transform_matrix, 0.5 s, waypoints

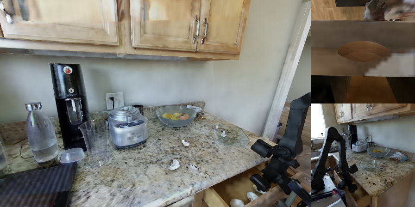R 220 5 -125, 15 -1 -99, 0 100 -1, 49. Camera 4 661 422, 88 -37 -29, -39 -92 2
matrix: -0.988 0.000 0.154 0.220 -0.002 1.000 -0.012 0.005 -0.154 -0.012 -0.988 -0.125; gripper: 0.049

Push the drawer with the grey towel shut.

matrix: -0.999 -0.006 0.038 0.201 -0.006 1.000 -0.012 0.005 -0.038 -0.012 -0.999 -0.066; gripper: 0.000
